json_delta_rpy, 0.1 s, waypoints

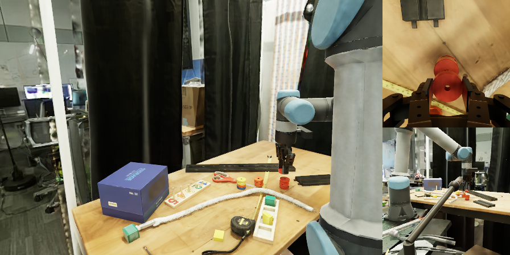R 400 -305 89, 1 0 -100, -70 72 -1, 33. Camera 79 500 466, 70 -67 -24, -70 -71 -5

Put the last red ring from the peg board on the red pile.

{"arm": {"position": {"x": -4.1, "y": -5.6, "z": -16.8}, "rotation": {"roll": 0.0, "pitch": 0.1, "yaw": -0.1}, "grip": 0.18}}
